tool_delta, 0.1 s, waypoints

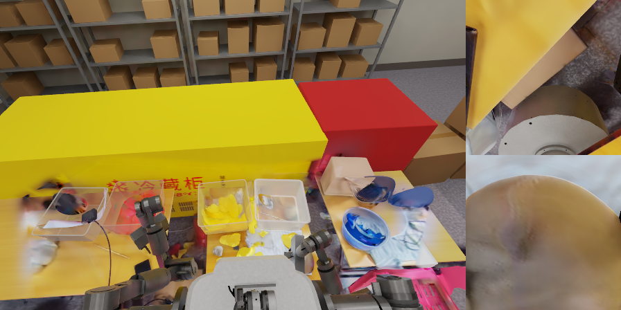R 267 1237 438, -6 99 16, 17 -15 97, 94. L -413 1133 489, 0 100 -6, 71 4 71, 94. Camera 1266, -2 71 70, 100 3 0

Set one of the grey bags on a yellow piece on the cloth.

R506502468500501499501 L500500500500500500500
